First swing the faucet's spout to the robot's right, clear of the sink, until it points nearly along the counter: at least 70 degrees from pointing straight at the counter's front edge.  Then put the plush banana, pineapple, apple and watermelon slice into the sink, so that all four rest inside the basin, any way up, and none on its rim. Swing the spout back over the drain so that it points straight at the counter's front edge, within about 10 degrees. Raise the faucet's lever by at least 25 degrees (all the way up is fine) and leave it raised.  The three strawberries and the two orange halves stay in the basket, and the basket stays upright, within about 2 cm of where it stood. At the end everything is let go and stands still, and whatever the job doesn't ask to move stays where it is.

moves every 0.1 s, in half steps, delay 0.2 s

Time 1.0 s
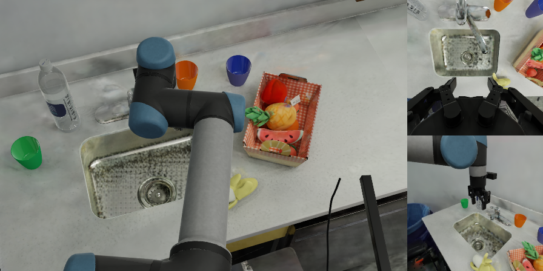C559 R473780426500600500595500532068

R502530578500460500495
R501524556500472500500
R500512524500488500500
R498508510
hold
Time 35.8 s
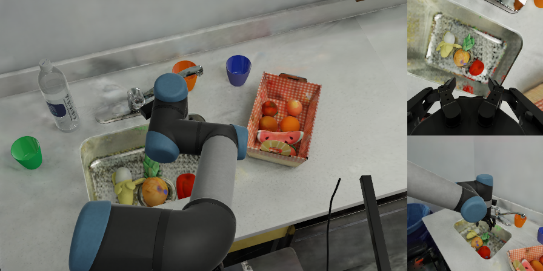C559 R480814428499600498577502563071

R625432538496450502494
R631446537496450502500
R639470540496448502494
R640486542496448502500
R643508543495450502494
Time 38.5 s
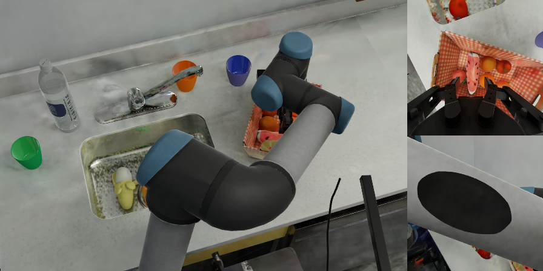C559 R550813448500600491500509600055

R502550495
R502540495
R502538495
R500524496500500500460
R500512496500500500460
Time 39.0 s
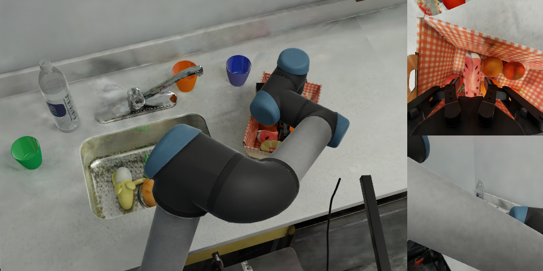C559 R550825447500600492502508600055

R501502497500500500460
R501500497498500501460
R502500499500500500471
R502500499500500500471
R500500500500500500471
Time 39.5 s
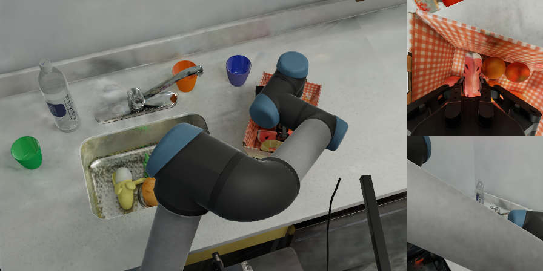C559 R550827447500600491502509600030

hold
hold
hold
hold
hold
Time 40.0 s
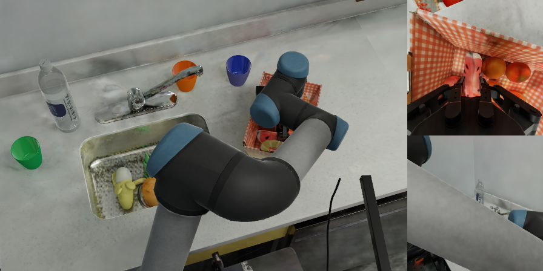C559 R550827447500600491502509600029

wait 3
R501482502
R500462504
R501424506
R500398509
R499376512
R497372512
R459392506504518500490
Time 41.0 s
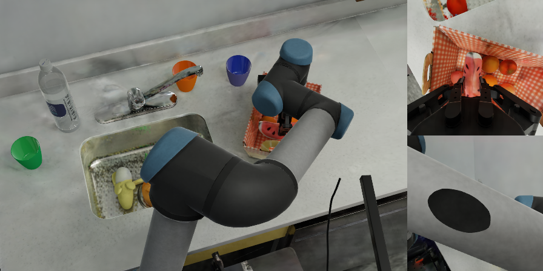C559 R550813448500600491502509600029

R421414496507536501490
R378454487508556503490
R362478481508560503490
R350504480508566503490
R350510480510566502490
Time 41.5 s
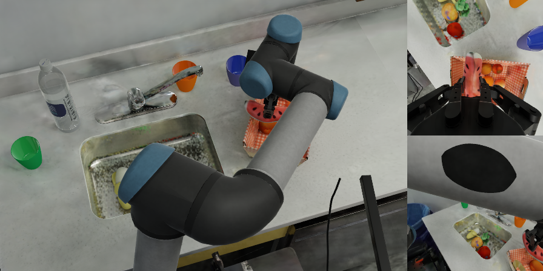C559 R536795448497600494525506597029

R356530484511570504490
R361546484511570504490
R373570485511570504490
R380582488510566502490
R394602493511568504490
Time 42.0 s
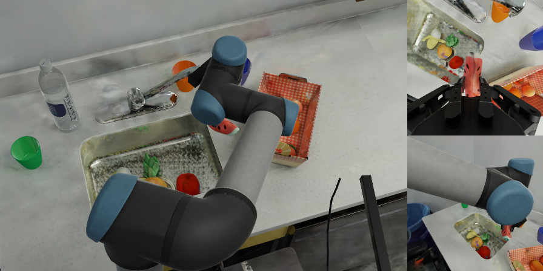C559 R503801444494600504572501570029

R403612500509568505490
R428628506506546504490
R444636512501520502490
R467644519
R478646525
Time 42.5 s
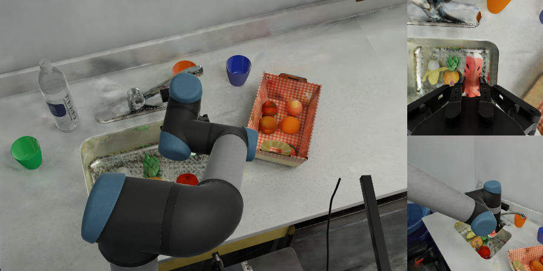C559 R482826444496599514595500530028

R489636525
R490624522
R493592514
R494570511
R496546506
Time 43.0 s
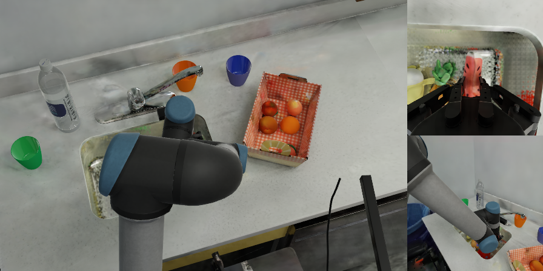C559 R478855449496599513596500529028

R496540506
R499524503500500500525
R498512501500500500525
R500502500502500499525
R500502500502500499519
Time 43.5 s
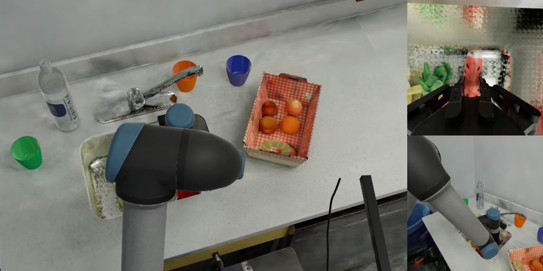C559 R478865451496599513596500529032

R500502500500500500507
hold
hold
hold
hold
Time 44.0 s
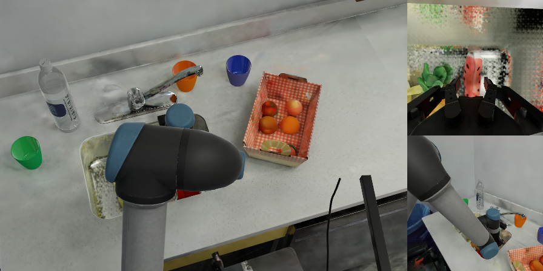C559 R478865451496599513596500529053

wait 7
R500482496
R499464494
R502426490
R504400489
R506370489
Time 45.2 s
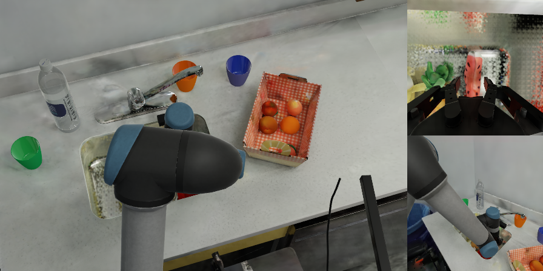C559 R478861450496599513596500529053

R508358490
R508352499501484497500
R509350509500466496500
R507352525499442494500
R507352534498430495500
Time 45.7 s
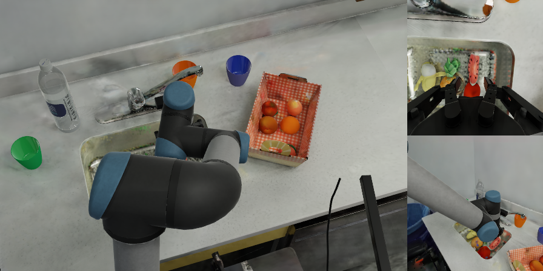C559 R478833448496599512594500535053

R507354541498422495500
R508354542499422492500
R512366556499418492505
R516380570499416492505
R525418594497412493506
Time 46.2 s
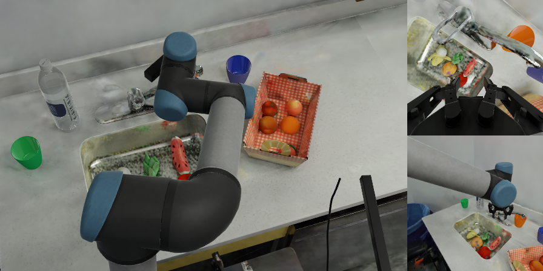C559 R479805454495600507566499575053

R532446609497414493500
R536482613497422493500
R536498609497432493500
R530510581498452495500
R523506560498466496500
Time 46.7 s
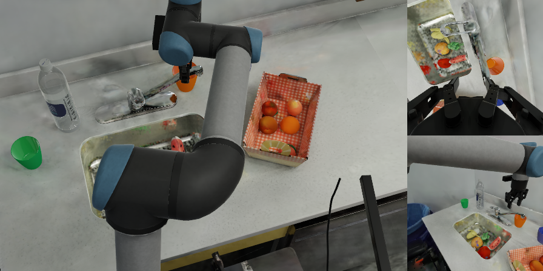C559 R485788477498600501499499600059

R512502525500486500500
R508498512
R504498500
R505496502
R504496500
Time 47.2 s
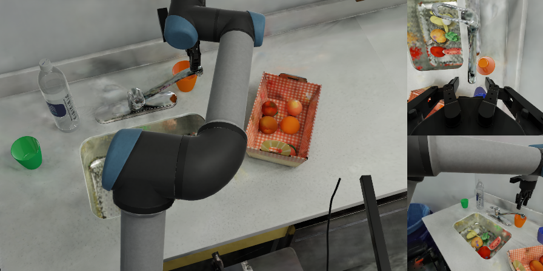C559 R488790487499600500479500598059

R504496500
R503496501
R501496502
hold
hold
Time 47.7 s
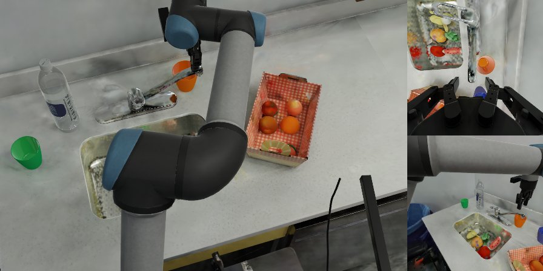C559 R489789487500600500480500598059

hold
R499518498
R501536497
R501560497
R501570497499502498500
R501572493499504498486
R500564491500506500486
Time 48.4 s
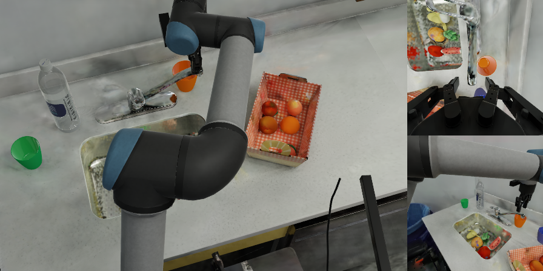C559 R489796487500600500480500598059

R501540473498518501476
R502522457498528501488
R502506431498546501489
R500502417500554500500
R489500404500564500500
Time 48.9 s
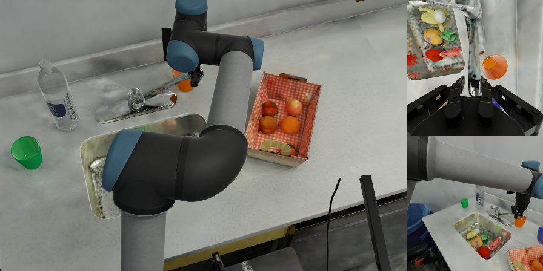C559 R489806481500600500493500600035

R481500401502566499500
R467500403502568499500
R460498406500568500500
R445498413500566500500
R438498416501566502500
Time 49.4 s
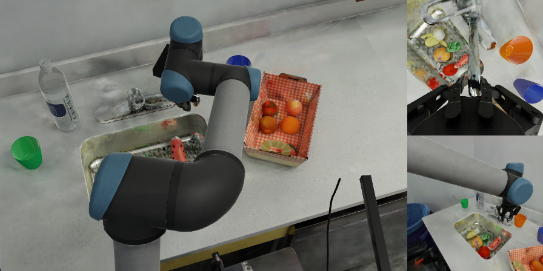C559 R486806460500600500542500591034

R427498426502566499500
R423498432500566500500
R414500442500566500500
R411500448501564502500
R426500463501550502500
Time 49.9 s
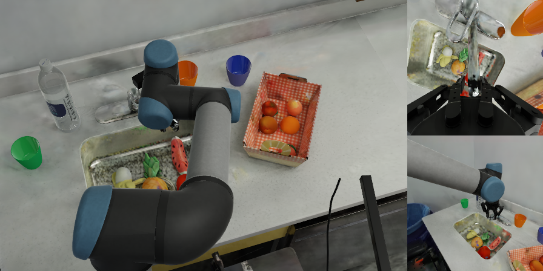C559 R471806443501600500582500557034

R443500476500538500500
R471500489500518500500
R484500494500508500500
R497500497
R497500497
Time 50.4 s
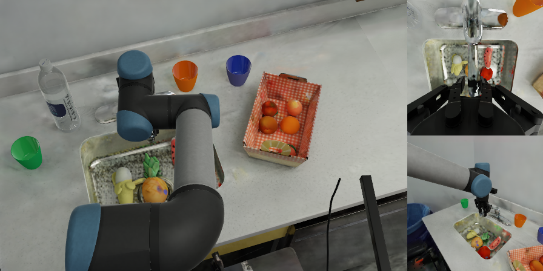C559 R459806436500600500596500527034

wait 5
R498480501503500501500
R498462501504502500500
R498442510507504501490
R498436521508506503490
R494458545510504502466
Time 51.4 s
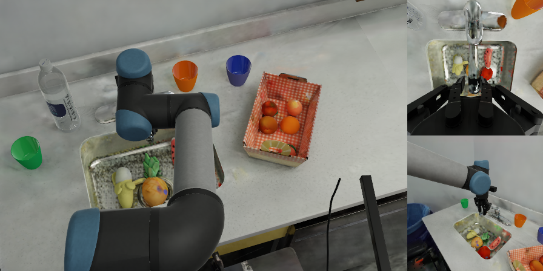C559 R458802436500600502596500527034

R492488559510504502476
R491522557507504501476
R493532547505504502491
R493534538504504500500
R493530538
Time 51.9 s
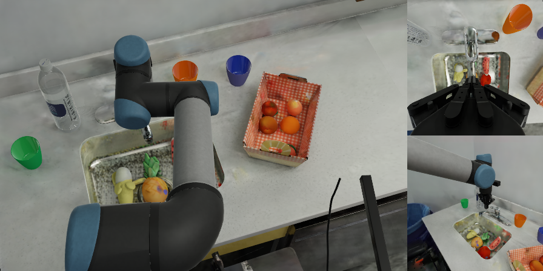C559 R456797446498600508597500524001

R494514536503504501500
R499500536500506500499
R503486536500510500499
R506484537500510500499
R500500500500500500499
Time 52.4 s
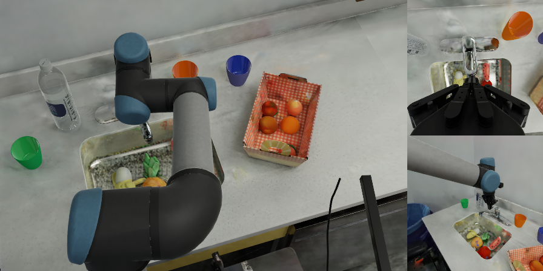C559 R455800453498599510598500520001

R500500500
R499510474
hold
hold
hold
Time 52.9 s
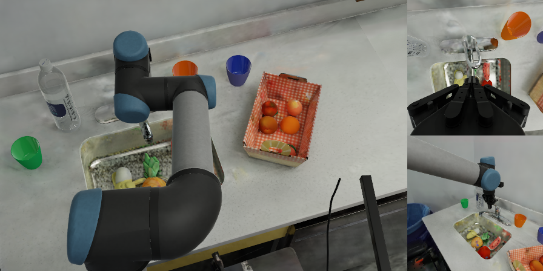C559 R455799453498599510598500519001

R505500515
R506500528500504500499
R507494534500506500499
R507490530498508501499
R506488528498508501499
R506488528498510501499
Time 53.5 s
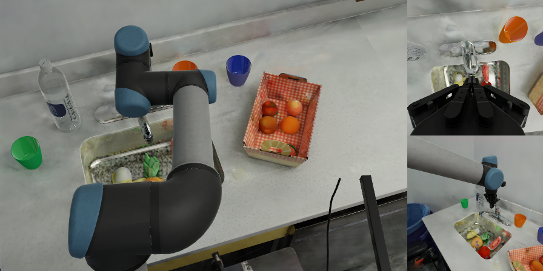C559 R455798457498599511599500517001

R506490528500510500499
R509490529500510500499
R509494529499508498499
R509494529499508498499
R506498519
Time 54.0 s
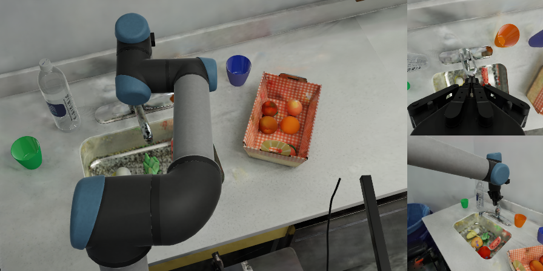C559 R456795463499599511599500511001

R504502509
R503504501
R503504501
R503504501
R503504503
R503504501
hold
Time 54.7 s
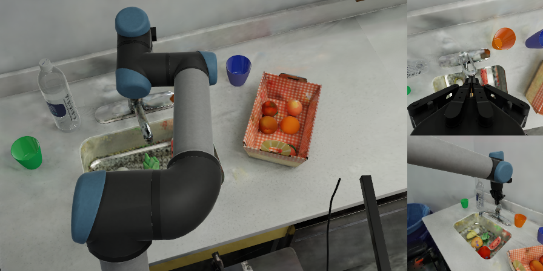C559 R457794466499599511600500508001

hold
hold
hold
R502496481500500500514
R502492462500500500510
R508476435500500500536
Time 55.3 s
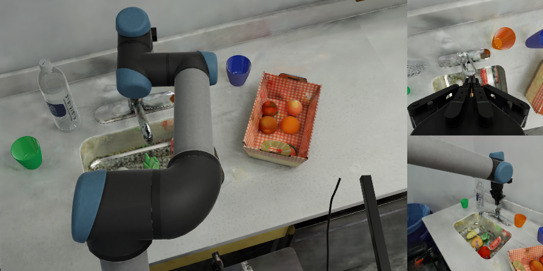C559 R457795466500599510600500508001

R513462422501500502525
R518442408501500502540
R520432403501500502540
R516440420500500500540
R513456441500500500539
